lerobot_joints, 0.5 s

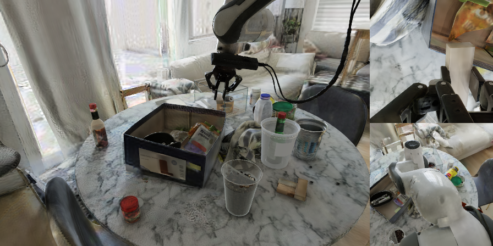R joints -15 27 9 -99 1 135 32, 692 -78 173, 13 6 -99, 65 75 13, 26. Camera 120 519 491, 71 -53 -46, -62 -79 -3
{"j1.pos": -15.4, "j2.pos": 27.3, "j3.pos": 8.8, "j4.pos": -99.5, "j5.pos": 0.7, "j6.pos": 134.7, "j7.pos": 32.1, "grip.pos": 29}

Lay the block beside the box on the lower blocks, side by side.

{"j1.pos": -11.2, "j2.pos": 10.8, "j3.pos": 8.1, "j4.pos": -123.2, "j5.pos": 0.2, "j6.pos": 143.6, "j7.pos": 45.6, "grip.pos": 0}
